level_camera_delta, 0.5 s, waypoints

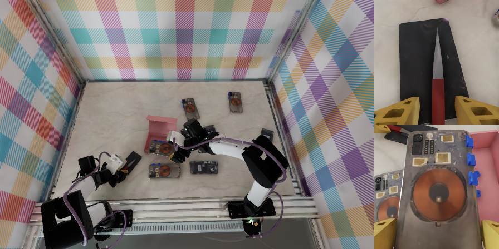R -44 883 394, -72 69 7, 17 7 98, 72. L -282 948 318, 47 72 52, 76 -2 -66, 31. Camera 965, 2 86 52, 100 -2 0

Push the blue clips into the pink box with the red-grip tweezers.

R498491499502500502482 L500500500501499500501
